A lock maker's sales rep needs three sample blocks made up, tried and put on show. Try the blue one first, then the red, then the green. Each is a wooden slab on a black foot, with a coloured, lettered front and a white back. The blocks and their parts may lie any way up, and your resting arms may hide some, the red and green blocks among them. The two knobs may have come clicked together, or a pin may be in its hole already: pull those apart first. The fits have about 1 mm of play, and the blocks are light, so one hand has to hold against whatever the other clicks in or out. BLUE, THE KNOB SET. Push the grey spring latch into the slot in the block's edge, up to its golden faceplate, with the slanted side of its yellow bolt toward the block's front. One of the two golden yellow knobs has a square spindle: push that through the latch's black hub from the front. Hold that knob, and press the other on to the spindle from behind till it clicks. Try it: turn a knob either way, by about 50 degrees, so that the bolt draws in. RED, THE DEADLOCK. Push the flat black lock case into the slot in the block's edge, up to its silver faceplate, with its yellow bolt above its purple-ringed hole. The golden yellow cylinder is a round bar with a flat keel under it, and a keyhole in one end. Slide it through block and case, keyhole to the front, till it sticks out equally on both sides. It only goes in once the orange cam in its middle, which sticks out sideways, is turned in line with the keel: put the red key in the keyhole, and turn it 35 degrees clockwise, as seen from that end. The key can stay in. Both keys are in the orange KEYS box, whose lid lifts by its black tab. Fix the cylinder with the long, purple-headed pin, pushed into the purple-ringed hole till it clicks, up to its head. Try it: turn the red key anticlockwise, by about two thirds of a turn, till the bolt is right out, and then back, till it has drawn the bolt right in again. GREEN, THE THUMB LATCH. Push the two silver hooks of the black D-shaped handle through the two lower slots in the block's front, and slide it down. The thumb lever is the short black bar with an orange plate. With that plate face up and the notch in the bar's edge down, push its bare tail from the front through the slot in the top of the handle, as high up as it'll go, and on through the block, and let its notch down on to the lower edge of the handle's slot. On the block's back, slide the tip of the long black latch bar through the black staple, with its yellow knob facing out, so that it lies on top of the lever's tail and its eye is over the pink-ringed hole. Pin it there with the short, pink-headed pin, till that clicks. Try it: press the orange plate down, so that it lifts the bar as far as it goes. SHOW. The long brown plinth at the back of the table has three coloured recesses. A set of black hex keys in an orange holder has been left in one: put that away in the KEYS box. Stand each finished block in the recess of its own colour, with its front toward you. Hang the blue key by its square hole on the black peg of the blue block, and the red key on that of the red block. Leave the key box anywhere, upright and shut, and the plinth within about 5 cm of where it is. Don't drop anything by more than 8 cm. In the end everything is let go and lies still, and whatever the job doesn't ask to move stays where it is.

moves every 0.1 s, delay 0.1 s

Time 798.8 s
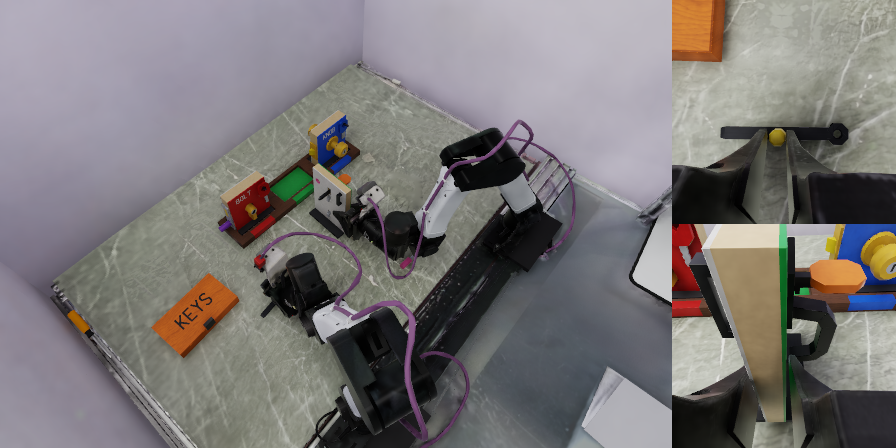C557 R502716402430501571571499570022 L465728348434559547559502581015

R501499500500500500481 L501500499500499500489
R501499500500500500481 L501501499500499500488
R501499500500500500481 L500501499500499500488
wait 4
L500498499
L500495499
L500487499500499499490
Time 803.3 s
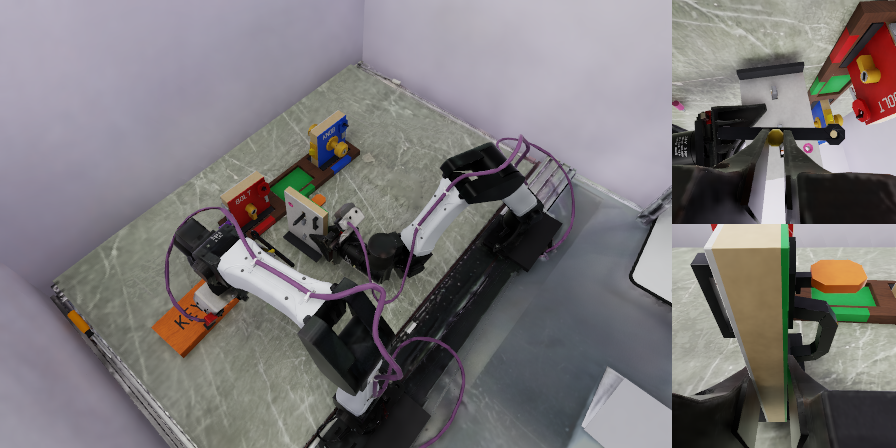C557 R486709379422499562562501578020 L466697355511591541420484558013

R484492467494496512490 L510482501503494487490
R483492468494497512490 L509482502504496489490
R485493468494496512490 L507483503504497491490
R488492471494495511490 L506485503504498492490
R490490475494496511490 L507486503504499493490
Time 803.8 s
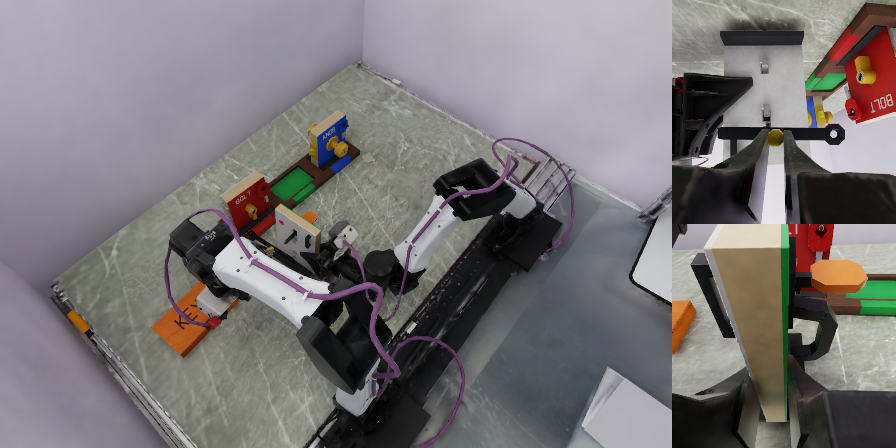C557 R482711369419497559558505581020 L466695354515590541415490552013

R491489478494496510490 L507486503504500494490
R490488480493497510490 L506486503504500494490
R491489482493497510490 L505488503503500495490
R491490482494497510490 L505493501502500496490
R491492482494496509490 L504497500
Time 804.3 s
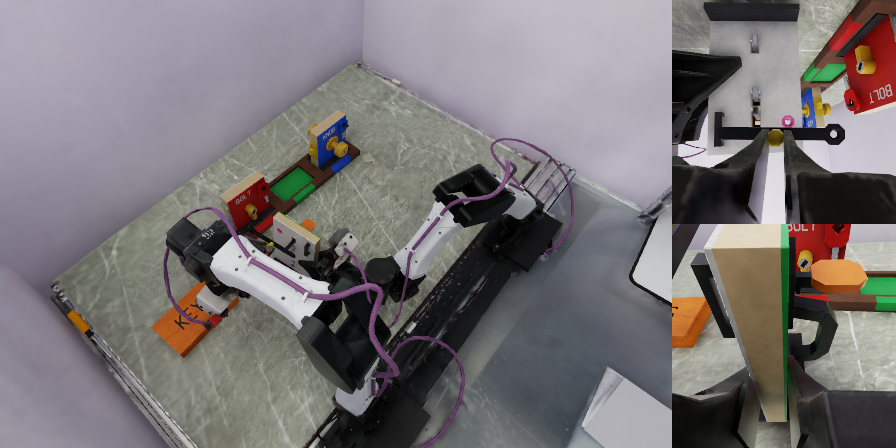C557 R482711364417496556556507583020 L467692355518588544415491552013

R491492481494496509490 L502500500
R491490482493496509490 L500500500
R491489484493496509490
R491489486494496509490
R492490488495497508490
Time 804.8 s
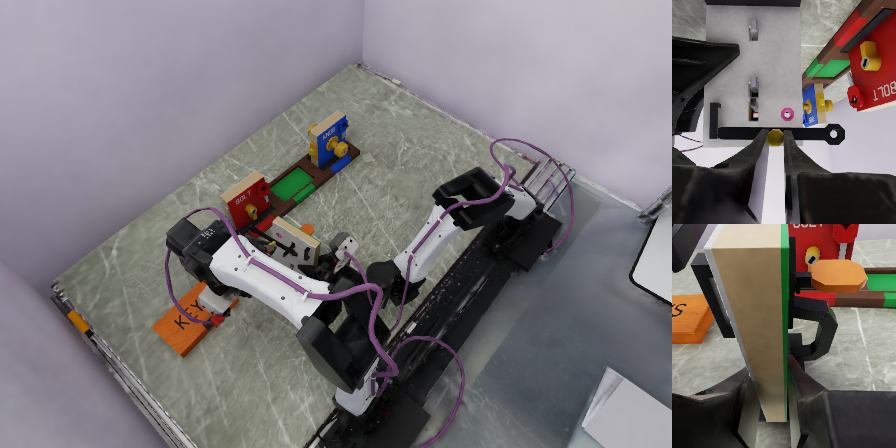C557 R481712362417496555555508583020 L468691355520587545415493552013

R492490488495497508490
R492490488495497508490
R493491489495497507490
R496492492496498506490
R498493496497499505490
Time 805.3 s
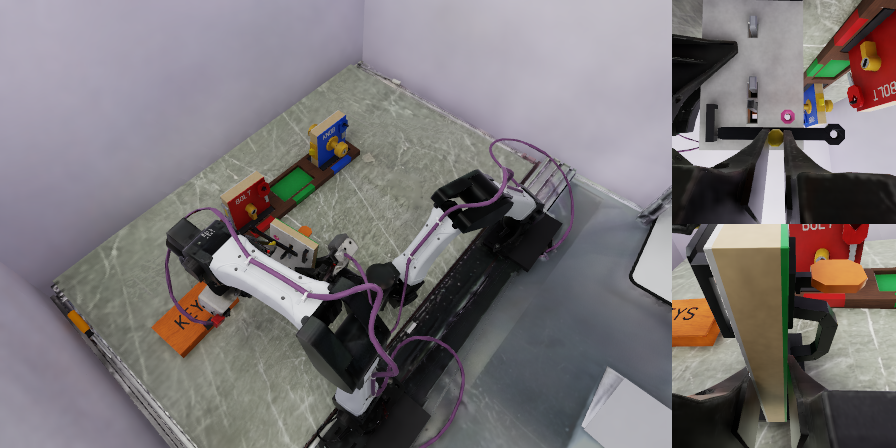C557 R480711360416494554553512584020 L468692355520587545415493552013

R499496499498500503490
hold
hold
hold
hold
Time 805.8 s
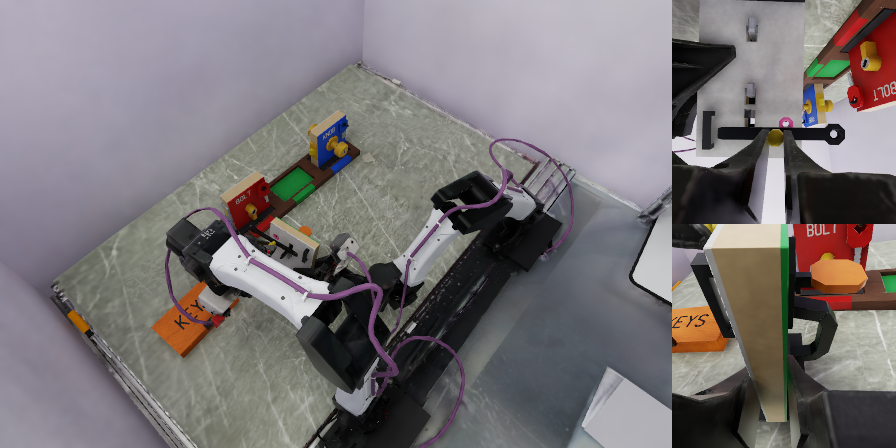C557 R479709359416492553551517584020 L468692356520587545415493552013

L503501502500501501490
L505501504
L506501504
L507501505499502501490
L509501507
L510501508499503502490
L508501506
L506501504
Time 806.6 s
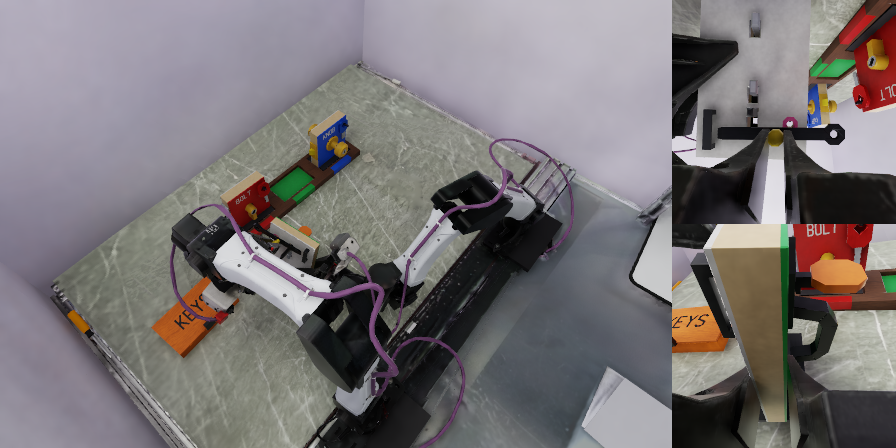C557 R479709359416492553551517584020 L470692357521587544415494553013

L504501504
L503501503
L504500503
L503500502
L503500502
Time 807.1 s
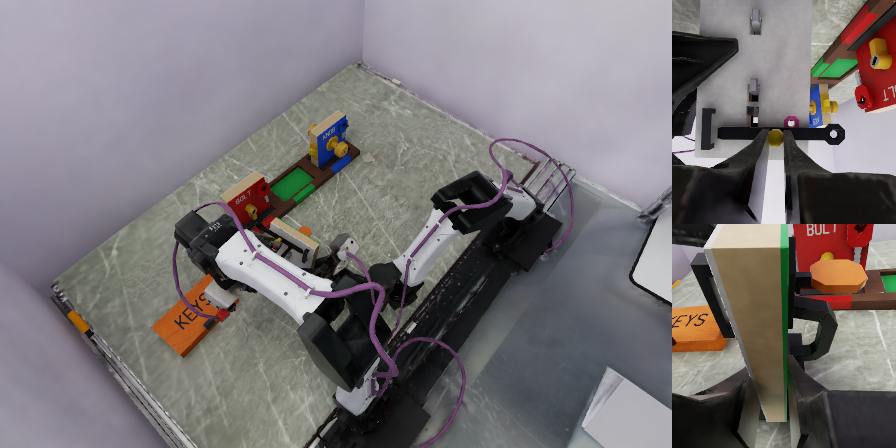C557 R479709359416492553552516584020 L471692358521588543415495553013

L503500502
L503500502
L503500501
L502500500
L502500500
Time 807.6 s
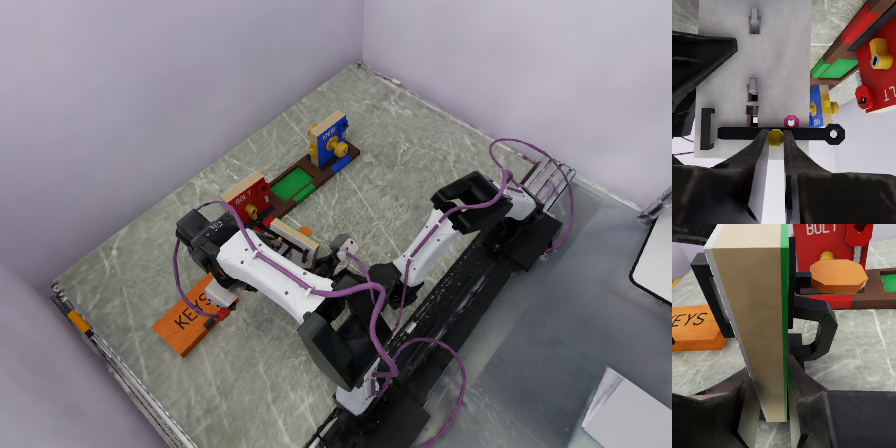C557 R479709359416493553552516584020 L471692358521588543416494553013

L502500500
L503500500
L502500500
L502500500
L502500500
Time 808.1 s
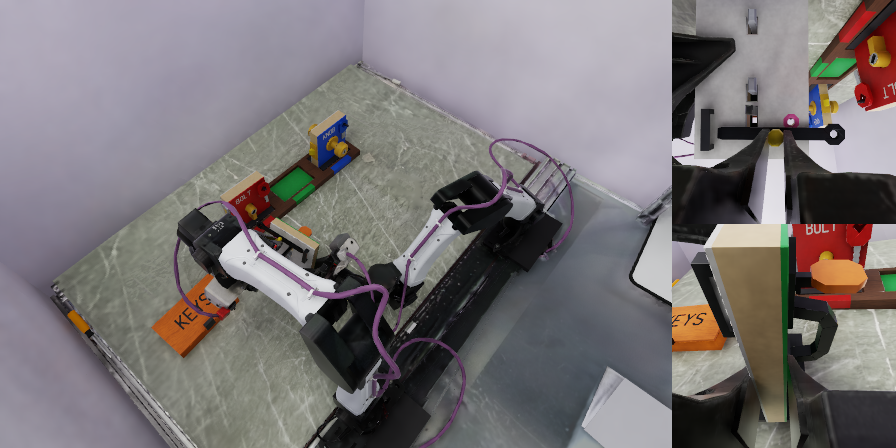C557 R479709359416493553552516584020 L471692358519588543416492554013

L502500499
L502500499
L502500499
L502501500
L502501500
L503501500
L503502500500501498490
L504502500
L504501499
L506501498
L506500498
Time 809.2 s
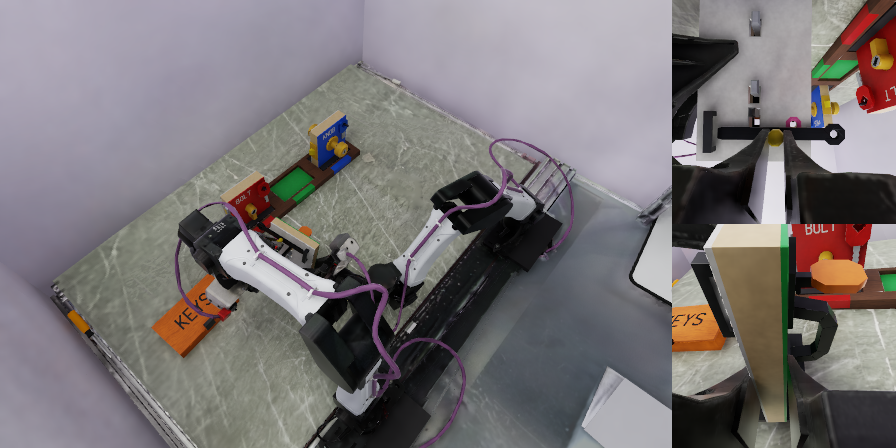C557 R480710359416493554552516584020 L471693358520588543416493554013

L507499498
L506498498
L506498499
L504498499
L503498500
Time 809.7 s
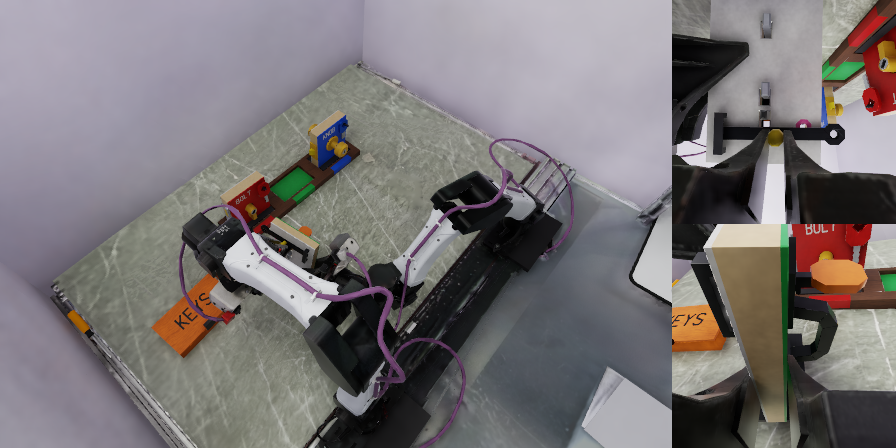C557 R479710359416493554552516584020 L473693357521588542416494554013

L502498501
L502498501
L502498501
L502498501
L502498501
L502498501
L501498501
L501499501
L501499501
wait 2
L501499501
L501499500
L501499499
L504500497
L507501496
L510501494
L512502493
L513502492
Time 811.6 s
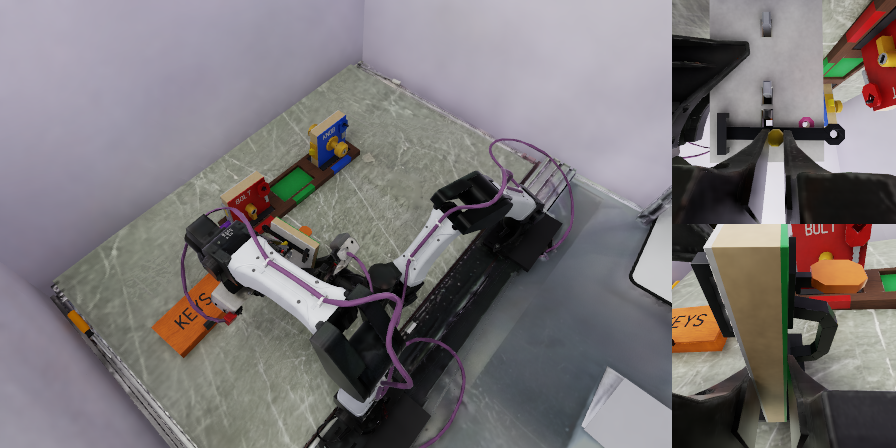C557 R479709359416492554552517584020 L474693356519588544416491553013

L509502494
L508503494
L508504494
L507504495
L505503496
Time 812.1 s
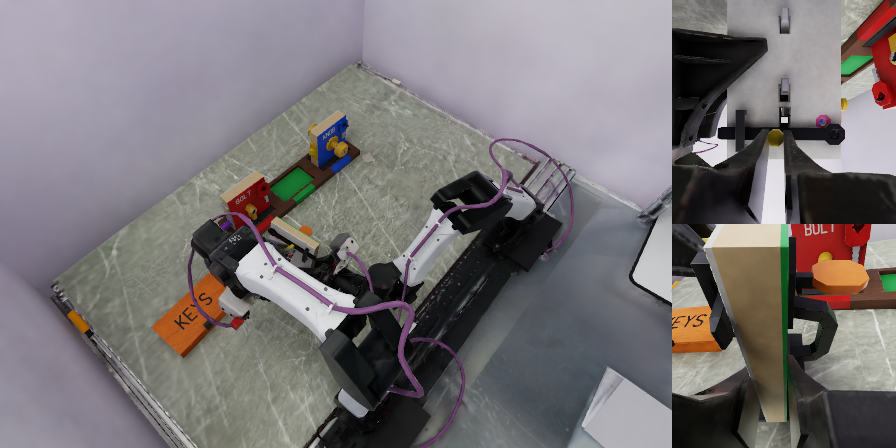C557 R479709359416492554552517584020 L478693354520587545416492553013

L504503497
L503503497
L503503497
L502503498
L502503498
